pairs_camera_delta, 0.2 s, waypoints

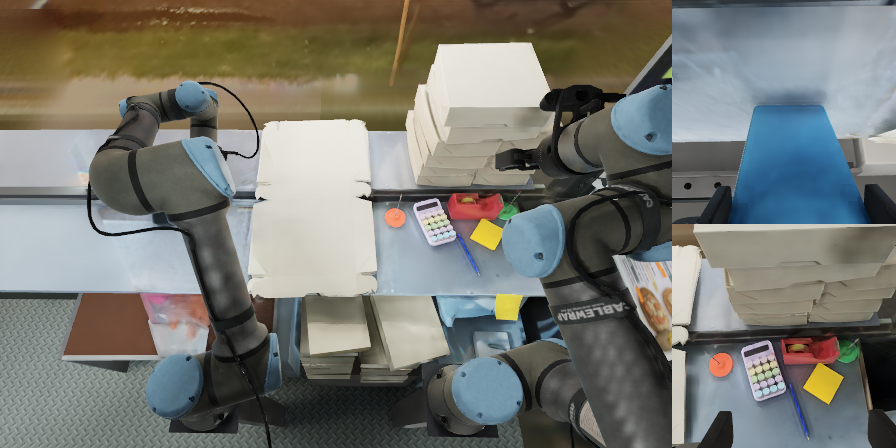R 364 -111 708, 4 -1 100, 100 2 -4, 88. L -389 -61 1077, -2 100 6, 100 2 -4, 85. Camera 1004, -2 -50 -87

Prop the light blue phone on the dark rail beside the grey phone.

L: position x=+2 y=-25 z=+34 rotation rx=+12.8 ry=+0.0 rz=-0.3 grip=-11
